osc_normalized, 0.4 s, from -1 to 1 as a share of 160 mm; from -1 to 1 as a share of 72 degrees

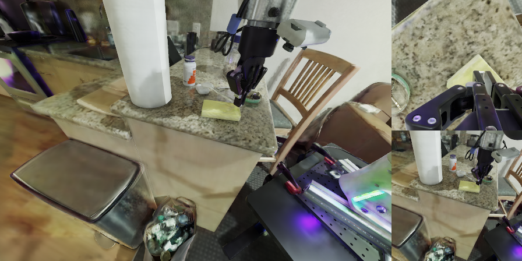R 331 299 59, 0 1 -100, -17 98 1, 8. Camera 97 570 238, 64 -38 -66, -47 -88 6

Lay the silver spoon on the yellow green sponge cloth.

[-0.095, 0.158, 0.015, -0.002, -0.001, -0.222, 1.00]
